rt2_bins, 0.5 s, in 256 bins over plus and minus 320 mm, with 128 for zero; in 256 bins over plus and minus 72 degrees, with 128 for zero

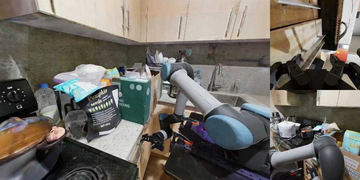R 437 85 365, 25 94 24, -97 23 10, 74. Camera 220 575 885, 50 -81 -31, -85 -53 1

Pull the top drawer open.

0 122 115 127 130 127 132 136
